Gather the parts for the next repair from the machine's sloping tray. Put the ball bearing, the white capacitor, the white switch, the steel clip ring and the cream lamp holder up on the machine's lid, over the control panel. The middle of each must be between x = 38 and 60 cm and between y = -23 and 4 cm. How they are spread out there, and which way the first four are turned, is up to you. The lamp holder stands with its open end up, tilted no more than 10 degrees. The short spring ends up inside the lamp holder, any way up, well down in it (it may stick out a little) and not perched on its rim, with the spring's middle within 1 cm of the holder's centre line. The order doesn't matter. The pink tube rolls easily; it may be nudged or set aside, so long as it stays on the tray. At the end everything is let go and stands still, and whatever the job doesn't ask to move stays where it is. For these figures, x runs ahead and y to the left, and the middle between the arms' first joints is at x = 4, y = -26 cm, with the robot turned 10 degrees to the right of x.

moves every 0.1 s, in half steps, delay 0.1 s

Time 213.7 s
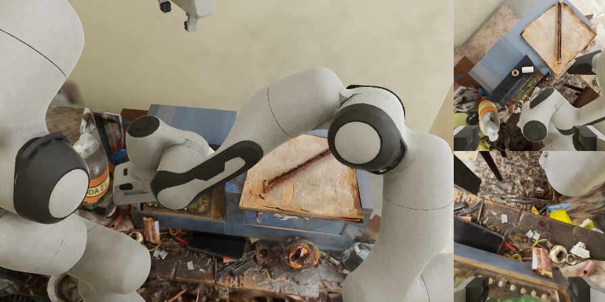C546 R451725405497600502401498488066e557624379 L478598427500600500558500419077e429603340

R341650498493536504500
R345644511494534501500
R349640518494532496500
R370622521496528495500
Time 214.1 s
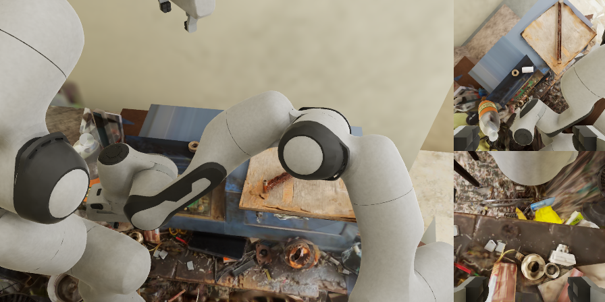C546 R431743404497600500400497505066e539641384 L478598427500600500558500419077e429603340

R388606521497524495500
R421582516498518496500
R448564512498514496500
R471544510499508498500
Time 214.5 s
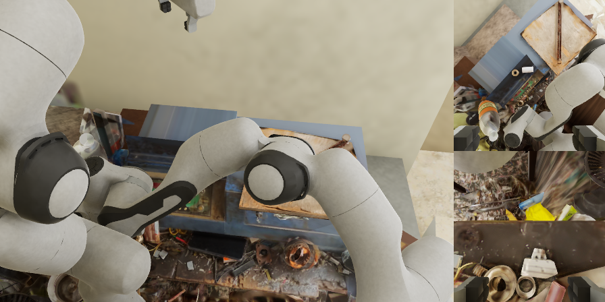C546 R419755405500600499401500514066e528656383 L478598427500600500558500419077e429603340

R482530509
R489522505
R491520504
R493520499
